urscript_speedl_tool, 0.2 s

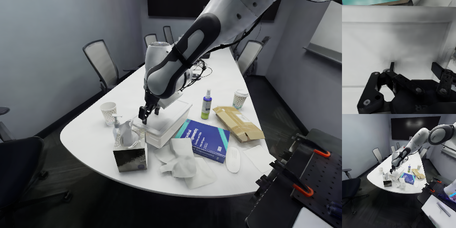R -88 425 563, -15 99 9, -53 -1 -84, 87. Camera 537, 2 57 82, 100 -3 0

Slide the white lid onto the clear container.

speedl(in_tool([-0.005, -0.044, -0.158, 0.00, 0.00, 0.00]), a=5)
rq_move(1)
